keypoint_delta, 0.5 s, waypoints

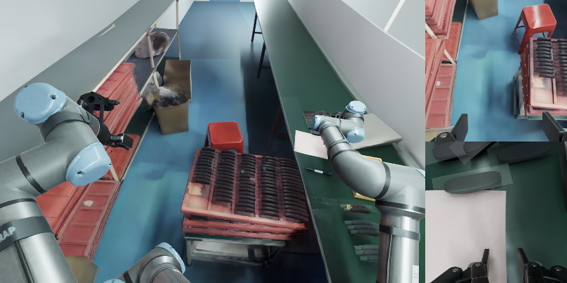R 709 892 867, 6 98 19, 95 0 -31, 38. L -291 510 458, 2 88 47, 100 -1 -4, 88. Camera 931, 2 72 69, 100 -3 0

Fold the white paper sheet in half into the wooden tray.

R500529501505499499496499501
